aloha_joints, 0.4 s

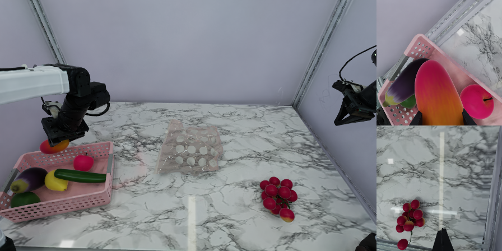R joints -14 97 101 -84 -14 -12, 334 -443 238, 23 20 -95, 0 -98 -20, 0. L joints -18 107 90 -86 -34 -72, 316 394 157, 0 60 -80, 76 -52 -39, 40. Camera -89 2 574, 76 -1 -65, 0 -100 2
[-0.321, 1.875, 1.567, -1.501, -0.600, -1.255, 0.42, -0.241, 1.694, 1.763, -1.463, -0.252, -0.203, 0.00]

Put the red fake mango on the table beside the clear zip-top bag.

[-0.322, 1.874, 1.567, -1.500, -0.617, -1.251, 0.36, -0.241, 1.694, 1.763, -1.463, -0.252, -0.203, 0.00]
